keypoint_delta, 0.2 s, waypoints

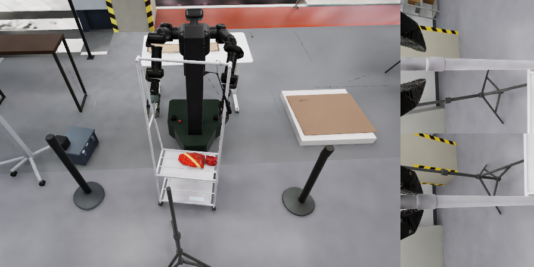R 183 1481 1310, -8 57 -82, 99 -1 -11, 17. L -348 1479 1365, -7 57 -82, 100 -2 -10, 44. Camera 1717, 1 77 63, 100 -1 0

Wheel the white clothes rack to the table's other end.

R500500500517500498483500502 L502492517528501499467502506
